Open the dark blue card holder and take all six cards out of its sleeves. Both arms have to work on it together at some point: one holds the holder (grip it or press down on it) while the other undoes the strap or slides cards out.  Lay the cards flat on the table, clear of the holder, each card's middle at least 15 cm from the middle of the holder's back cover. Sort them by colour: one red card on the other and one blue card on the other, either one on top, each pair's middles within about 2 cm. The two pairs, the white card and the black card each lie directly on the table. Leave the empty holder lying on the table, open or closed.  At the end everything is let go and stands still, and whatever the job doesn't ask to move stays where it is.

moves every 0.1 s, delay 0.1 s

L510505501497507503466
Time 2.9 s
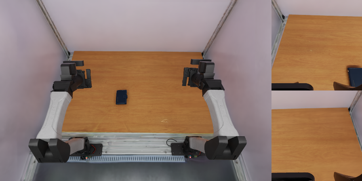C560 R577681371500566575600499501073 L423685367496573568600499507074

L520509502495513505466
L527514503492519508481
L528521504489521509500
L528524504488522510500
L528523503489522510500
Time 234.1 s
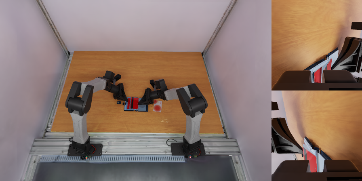C560 R503731358412548505548588498001 L486732360574567491567426499000

R497495498 L478541485496500515500
R497496498 L478540485496500515500
R497497498 L478540485496500515500
R498498499 L478540485497500515500
R498499499 L478540485497500515500
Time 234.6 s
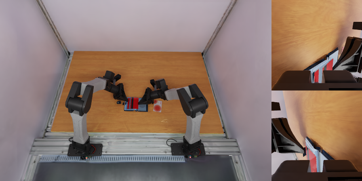C560 R503730358412547505547588498000 L486732360574567491567426499000

R498499499 L478540485496500515500
R499499500 L478541485496500515500
L478540485497500515500
L478540485496500515500
L478540485496500515500
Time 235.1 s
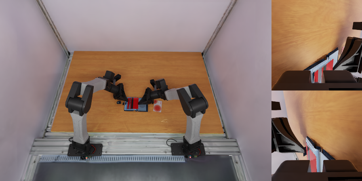C560 R503730358412547505547588498000 L486732360574567491567426499000

L478540485497500515500
L478540485497500515500
L478541485496500515500
L478540485496500515500
R499500501500500500514 L478540485496500515500
R500500501500500500511 L478541485496500515500
R500500501500500500510 L478541485497500515500
L478540485496500515500
L478540485496500515500
L478540485497500515500
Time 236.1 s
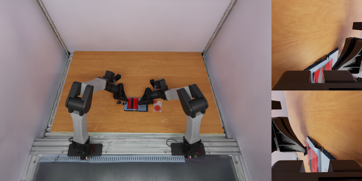C560 R503730358411546504546589498010 L486732360574567491567426499000

L478541485496500515500
R498501501 L478541485496500515500
R495501502 L478540485497500515500
R494502502 L478540485496500515500
R492503501 L478540485496500515500
R493503501 L478541485497500515500
R495504501 L478540485497500515500
R497505502500501498490 L478541485496500515500
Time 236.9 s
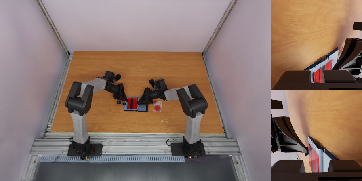C560 R502729357411545504545589499010 L486732360574567491567426499000

R497505502500501498490 L478541485496500515500
R497504502 L478540485496500515500
R497504502 L478540485496500515500
R498504502 L478540485497500515500
R499504502 L478540485497500515500
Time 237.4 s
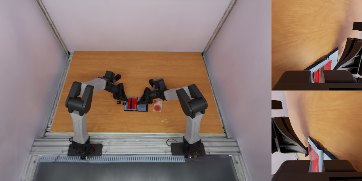C560 R501729358411546505546589499000 L486732360574567491567426499000

R500504501 L478541485496500515500
R501504500 L478541485496500515500
R501503499 L478540485496500515500
R501503499 L478540485497500515500
R501503499 L478541485497500515500
R501503499 L478541485496500515500
R501503499 L478541485496500515500
R503500499 L478540485496500515500
R505499499 L478540485497500515500
R505500499500500500514 L478541485496500515500
R504502499500500500510 L478541485496500515500
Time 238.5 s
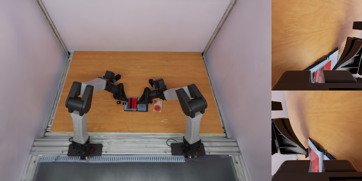C560 R501730358412546505546589499000 L486732360574567491567426499000

R503502498500500500509 L478540485496500515500
R505506497 L478540485496500515500
R505506497 L478541485497500515500
R505506497 L478541485497500515500
R505506498 L478541485496500515500
R505506497 L478540485496500515500
R505506497 L478540485497500515500
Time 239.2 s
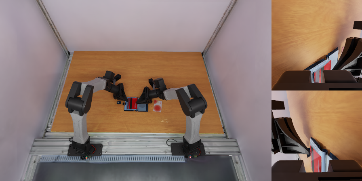C560 R500729358411545504545589500010 L486732360574567491567426499000

R505505497 L478541485496500515500
R504504497 L478541485496500515500
R503504497 L478540485497500515500
R503504497 L478540485496500515500
R503504497 L478541485496500515500
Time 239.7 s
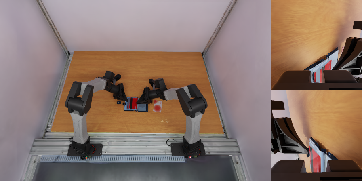C560 R501729358411545504545589500009 L486732360574567491567426499000

R502496497 L478541485497500515500
R501488497 L478540485497500515500
R501488497 L478541485496500515500
R499486499 L478541485496500515500
R501483502504498503500 L478540485496500515500
R504484502504498504500 L478540485496500515500
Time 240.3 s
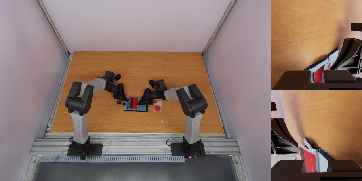C560 R502731357413549504549587495009 L486732360574567491567426499000

R506485502504498504500 L478540485497500515500
R505484501503498504500 L478541485497500515500
R502487501503498504500 L478541485496500515500
R499490501503498503500 L478540485496500515500
R497491500503499503500 L478541485496500515500
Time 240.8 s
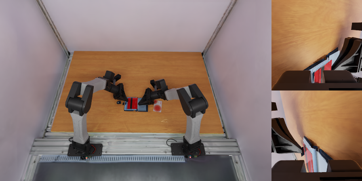C560 R504731357413549504549587496009 L486732360574567491567426499000

R496492501503499503500 L478541485496500515500
R494493501502499503500 L478540485496500515500
R495493501 L478541485497500515500
R496493501 L478540485497500515500
R496493501 L478541485496500515500
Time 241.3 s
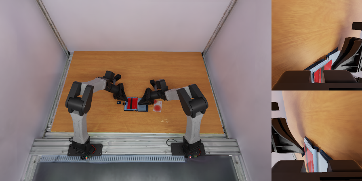C560 R503731358412548505548588498009 L486732360574567491567426499000

R496493501 L478541485496500515500
R496493501 L478540485497500515500
R496493501 L478540485497500515500
R497494500 L478541485496500515500
R497494500 L478541485496500515500
R497494500 L478540485497500515500
R497494499 L478540485497500515500
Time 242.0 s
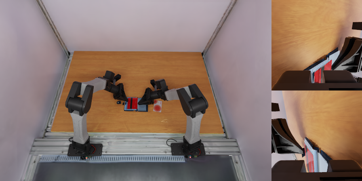C560 R503731358412548506548588498009 L486732360574567491567426499000

R497495499 L478541485496500515500
R497495499 L478541485496500515500
R498495500 L478540485496500515500
R499496500 L478540485496500515500
R499496501 L478540485497500515500
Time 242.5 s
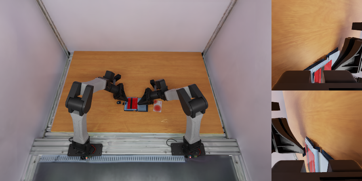C560 R503731358412547505547588498009 L486732360574567491567426499000

R499497501 L478540485497500515500
R499497502 L478541485496500515500
R499497502 L478541485496500515500
R500497502 L478540485496500515500
R499498502 L478540485497500515500
R499498502 L478540485497500515500
R500497502 L478541485496500515500
R500498502 L478541485496500515500
R500498501 L478540485497500515500
L478540485497500515500
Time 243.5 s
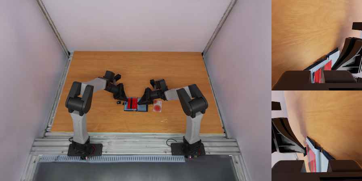C560 R503730358412546505546589498009 L486732360574567491567426499000

L478541485496500515500
R497500501 L478541485496500515500
R495500501 L478540485496500515500
R492501501 L478540485497500515500
R492503501 L478540485497500515500
R495505501 L478541485496500515500
R498506501 L478541485496500515500
R499507501 L478540485496500515500
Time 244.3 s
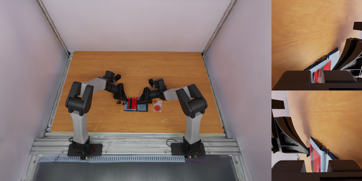C560 R500729358411545505545589500009 L486732360574567491567426499000

R499507501 L478540485497500515500
R499507501 L478541485497500515500
R499508501 L478541485496500515500
R499507501 L478541485496500515500
R500508501 L478540485496500515500
R501508501 L478540485496500515500
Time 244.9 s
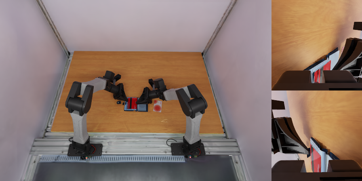C560 R500729358411545505545589500009 L486732360574567491567426499000

R501507500 L478541485497500515500
R501507500 L478540485497500515500
R501507500 L478540485496500515500
R501506500 L478541485496500515500
R501506499 L478541485497500515500
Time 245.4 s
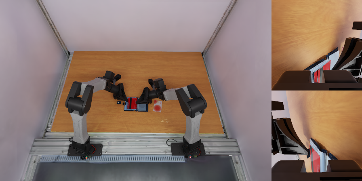C560 R500729358411545505545589499009 L486732360574567491567426499000

R501505499 L478540485497500515500
R501505499 L478541485496500515500
R503497499 L478540485496500515500
R503488499 L478540485497500515500
R503488499 L478540485497500515500
R502486500 L478541485496500515500
R506485500504499502500 L478541485496500515500
R510486499503498503500 L478540485497500515500
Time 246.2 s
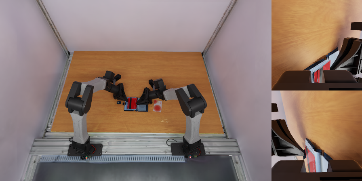C560 R500731358413549505549587495009 L486732360574567491567426499000

R513486499503498503500 L478540485497500515500
R511486499503498504500 L478540485496500515500
R508487499503498504500 L478541485496500515500
R506491499503499504500 L478541485497500515500
R506493499502499503500 L478541485497500515500
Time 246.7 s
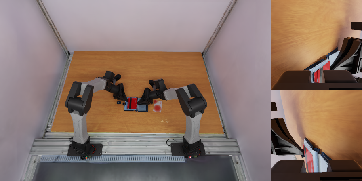C560 R502731358413549505549587497009 L486732360574567491567426499000

R504494498501499503500 L478541485496500515500
R502496496 L478541485496500515500
R502496496 L478541485497500515500
R503497496 L478540485497500515500
R504497496 L478541485496500515500
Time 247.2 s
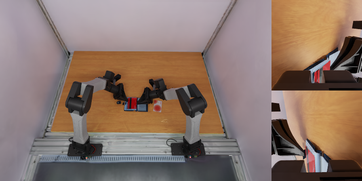C560 R501731359412548506548588499009 L486732360574567491567426499000

R504497496 L478541485496500515500
R504496496 L478540485497500515500
R504496496 L478541485497500515500
R503496495 L478541485496500515500
R503497495 L478541485496500515500
R503496495 L478540485497500515500
R502496497 L478540485497500515500
R501496499 L478541485496500515500
R500496500 L478541485496500515500
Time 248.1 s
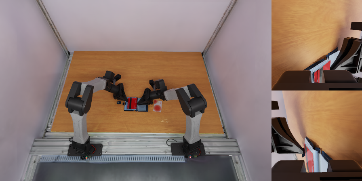C560 R502731357412547504547588498009 L486732360574567491567426499000

R500496501 L478540485497500515500
R500496501 L478540485497500515500
R500496501 L478541485496500515500
R500497501 L478540485496500515500
R500497501 L478540485496500515500
R500497501 L478540485497500515500
L478541485497500515500
L478541485496500515500
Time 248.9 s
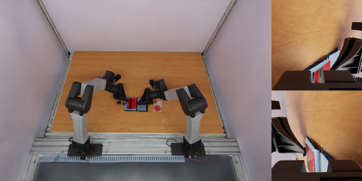C560 R502730358412547504547588498009 L486732360574567491567426499000

L478541485496500515500
L478540485497500515500
R498501500 L478540485497500515500
R497502500 L478541485496500515500
R495503500 L478541485496500515500
R494504500 L478540485497500515500
R493506500 L478540485497500515500
R493507500 L478540485496500515500
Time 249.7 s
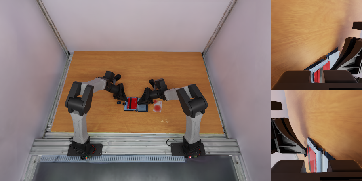C560 R502730358411546505546589499009 L486732360574567491567426499000

R493508499 L478541485496500515500
R494509498 L478541485497500515500
R495509499 L478540485497500515500
R496509499 L478540485496500515500
R496509499 L478541485496500515500
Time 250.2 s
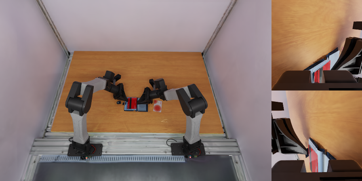C560 R501729358411545505545589499009 L486732360574567491567426499000

R496509499 L478540485497500515500
R496509500 L478540485497500515500
R498509500 L478541485496500515500
R499507502 L478541485496500515500
R499502502 L478540485497500515500
R499500502 L478540485497500515500
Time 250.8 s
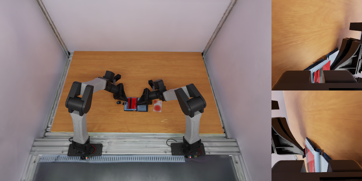C560 R500732357412546504546589498009 L486732360574567491567426499000

R499500502 L478541485496500515500
R499500502 L478541485496500515500
R499500502 L478540485497500515500
R499500502 L478540485497500515500
L478541485496500515500
L478541485496500515500
L478540485497500515500
R499500501 L478540485497500515500
R498499501 L478541485496500515500
R497499501 L478541485496500515500
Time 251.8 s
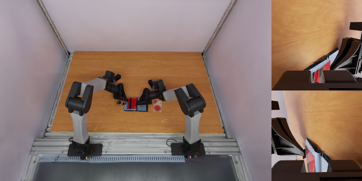C560 R500732358412546505546589498009 L486732360574567491567426499000

R497498500 L478540485497500515500
R498498500 L478540485497500515500
R498498499 L478541485496500515500
R499498499 L478541485496500515500
L478540485497500515500
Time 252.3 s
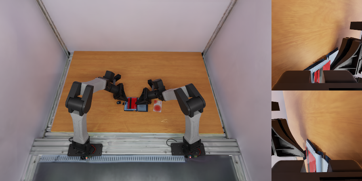C560 R499732358412547505547588499009 L486732360574567491567426499000

R500498499 L478541485497500515500
R500498499 L478541485496500515500
R500498499 L478540485496500515500
L478540485497500515500
L478540485497500515500
L478541485496500515500
L478541485496500515500
L478540485497500515500
L478540485497500515500
L478540485496500515500
L478541485496500515500
R500499499500500501491 L478540485497500515500
R500499499500500501491 L478540485497500515500
L478541485496500515500
L478540485496500515500
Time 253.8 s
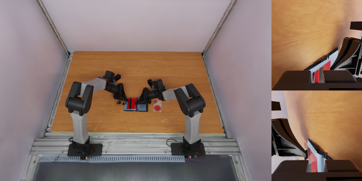C560 R499731358411546505546589498002 L486732360574567491567426499000

R501502499 L478540485497500515500
R501502499 L478540485497500515500
R501502499 L478541485496500515500
R501502499 L478541485496500515500
R501502499 L478540485497500515500
R501502499 L478540485497500515500
L478540485496500515500
L478540485496500515500
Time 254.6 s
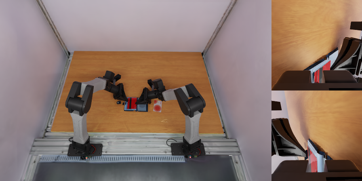C560 R499731358411546505546589499002 L486732360574567491567426499000

L478541485497500515500
L478541485497500515500
L478541485496500515500
L478541485496500515500
L478540485497500515500
L478540485497500515500
R504500499 L478540485497500515500
R507500499 L478540485496500515500
R509499498 L478541485496500515500
R511499498 L478540485497500515500
R511499498 L478540485497500515500
R512499498 L478541485496500515500
R512498498 L478541485496500515500
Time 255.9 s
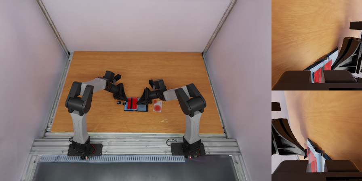C560 R501731358411545504545589497002 L486732360574567491567426499000

R512498498 L478540485497500515500
R511498498 L478540485497500515500
R508497499 L478541485496500515500
R507497500 L478540485496500515500
R506497500 L478540485497500515500
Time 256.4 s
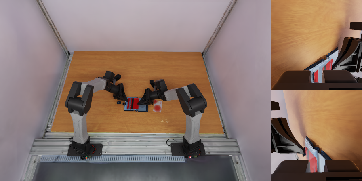C560 R502731358411545504545589497002 L486732360574567491567426499000

R505497500 L478540485497500515500
R505497500 L478541485496500515500
R503496501 L478541485496500515500
R502497502 L478540485497500515500
R500497502 L478540485497500515500
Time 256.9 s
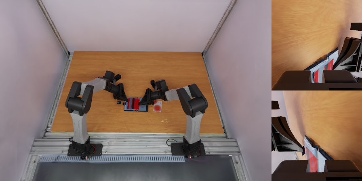C560 R504731357411546504546589497002 L486732360574567491567426499000

R500497502 L478540485497500515500
R499497502 L478540485496500515500
R499497502 L478540485496500515500
R499497502 L478540485497500515500
R499497502 L478541485497500515500
R499497502 L478541485497500515500
R499498501 L478541485496500515500
R499498501 L478540485496500515500
R499498501 L478540485497500515500
R499498501 L478540485497500515500
R499498501 L478540485497500515500
R499498501 L478540485496500515500
L478540485496500515500
L478540485497500515500
L478541485497500515500
L478541485497500515500
R503499501 L478540485496500515500
R507498501 L478540485496500515500
R510498500 L478541485497500515500
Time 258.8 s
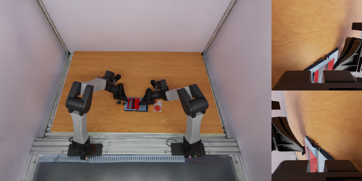C560 R504731357412547505546589498002 L486732360574567491567426499000

R511499499 L478541485497500515500
R510500498 L478540485496500515500
R510501497 L478540485496500515500
R510501496 L478540485497500515500
R510501495 L478540485497500515500
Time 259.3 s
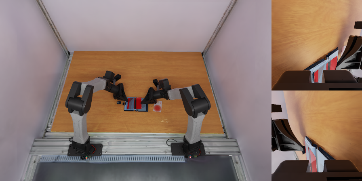C560 R508730358412547506546589497002 L486732360574567491567426499000

R507502495 L478541485497500515500
R504502494 L478541485496500515500
R502503494 L478541485496500515500
R502503494 L478540485497500515500
R502503493 L478540485497500515500
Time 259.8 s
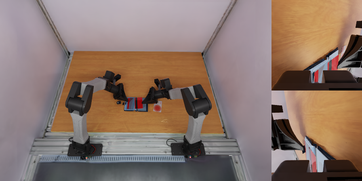C560 R510729359412546507546589498001 L486732360574567491567426499000

R502503493 L478541485497500515500
R502503493 L478541485496500515500
R501503494 L478541485496500515500
R501503495 L478540485497500515500
R500502496 L478540485497500515500
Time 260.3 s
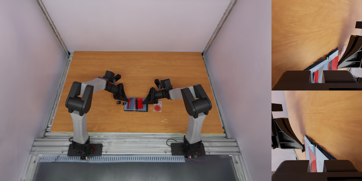C560 R510730358411546506546589499001 L486732360574567491567426499000

R500501497 L478541485497500515500
L478541485496500515500
L478540485496500515500
R498501499 L478541485497500515500
R496501499 L478540485497500515500
R495501500 L478541485496500515500
R495501500 L478541485497500515500
R493501500499500499514 L478540485497500515500
R492501501500500499509 L478541485496500515500
R490502501500500500507 L478541485496500515500
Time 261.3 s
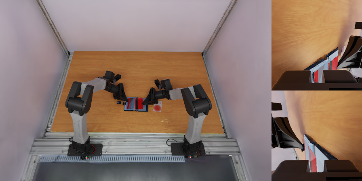C560 R510730357411546505546589499009 L486732360574567491567426499000

R490502503500501500495 L478540485497500515500
R491503504 L478540485497500515500
R491505503 L478540485497500515500
R492505503 L478540485497500515500
R494506503 L478541485496500515500
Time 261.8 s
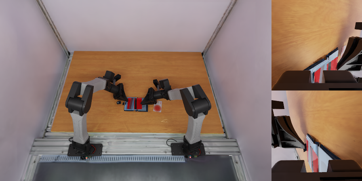C560 R508729357411545505545589500009 L486732360574567491567426499000

R495507503 L478540485496500515500
R496507504 L478540485497500515500
R496507504499501498492 L478541485497500515500
R496507504499501498492 L478541485497500515500
R497507504 L478541485496500515500
